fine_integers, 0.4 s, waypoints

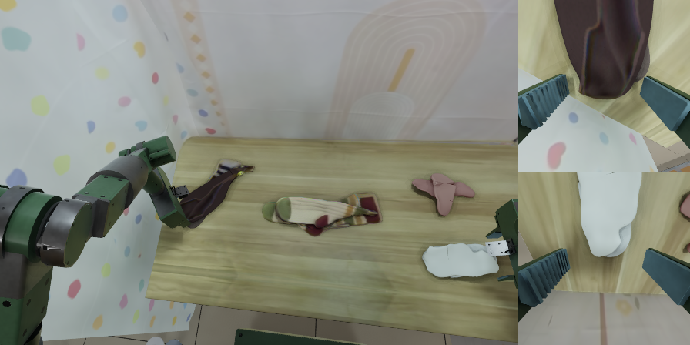R 397 -405 85, 1 -12 -99, 100 7 0, 85. L 466 360 34, 0 0 -100, -81 -58 0, 86. Camera 221 16 817, 42 15 -89, 11 -99 -12
39728,-40519,8506,20789,22345,-1223,8550,46598,35998,3377,27949,-14302,-56,8579

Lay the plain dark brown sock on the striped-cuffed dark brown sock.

39744,-40524,8507,20797,22333,-1215,8600,48350,33896,12199,27556,-14245,985,8600
